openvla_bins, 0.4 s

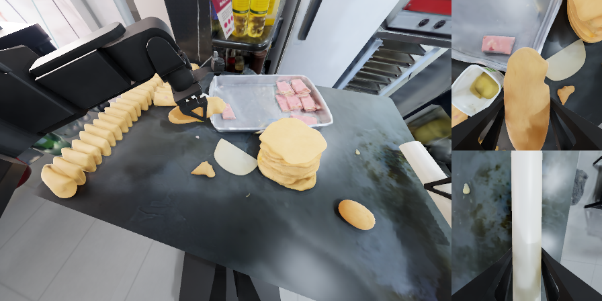R 580 102 342, 5 14 99, 99 12 -6, 42. L -77 -123 377, 26 41 87, 34 81 -48, 67. Base. Camera 395, 0 -50 -87

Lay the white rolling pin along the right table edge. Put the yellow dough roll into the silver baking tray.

138 132 142 128 130 134 70 187 82 161 129 103 88 168 128 128 128
